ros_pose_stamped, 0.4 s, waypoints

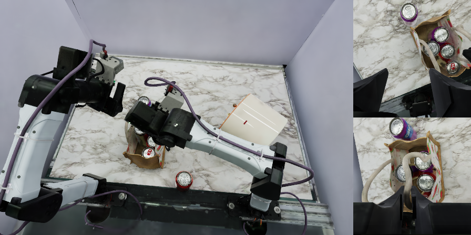R 222 100 249, 70 20 -68, -12 -91 -39, 14. L 252 237 312, 57 -26 -78, -42 -91 0, 73. Camera -83 5 855, 48 2 -88, 8 -100 2
right_pose: {position: {x: 0.2217, y: 0.0999, z: 0.2487}, orientation: {x: -0.908, y: 0.133, z: -0.362, w: 0.164}}
right_gripper: {position: 0.0136}
left_pose: {position: {x: 0.2524, y: 0.2373, z: 0.3124}, orientation: {x: 0.921, y: -0.201, z: 0.325, w: 0.071}}
left_gripper: {position: 0.0726}

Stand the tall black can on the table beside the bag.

right_pose: {position: {x: 0.2212, y: 0.0508, z: 0.2416}, orientation: {x: -0.880, y: 0.170, z: -0.346, w: 0.279}}
right_gripper: {position: 0.0098}
left_pose: {position: {x: 0.2519, y: 0.2309, z: 0.3134}, orientation: {x: 0.927, y: -0.180, z: 0.323, w: 0.065}}
left_gripper: {position: 0.0672}
